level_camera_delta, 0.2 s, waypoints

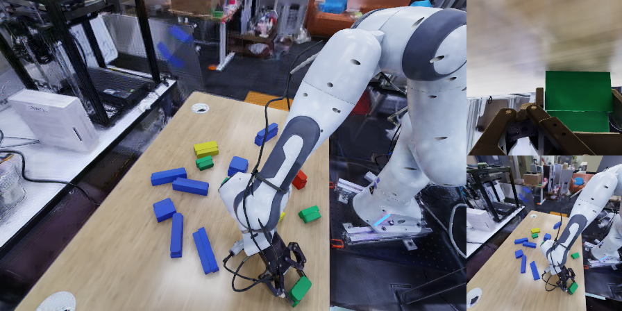R 207 666 158, 57 55 -61, 73 0 68, 68. Camera 693, 4 72 69, 100 -5 0

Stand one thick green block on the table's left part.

R500500500500500500516
